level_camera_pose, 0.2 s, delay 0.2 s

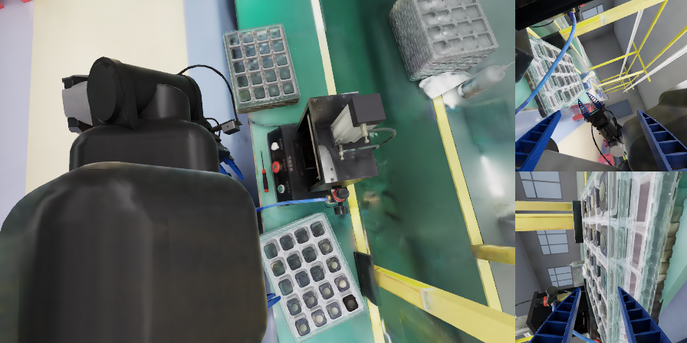R 48 817 -229, 90 27 36, -25 96 -11, 46. L -72 714 126, 62 -11 -78, -31 -94 -12, 102. Camera 923, 0 98 19, 100 0 0
R512704193590527536475596489046 L482678281562489422469406488102

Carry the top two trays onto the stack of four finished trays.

R514704197589527536475596490046
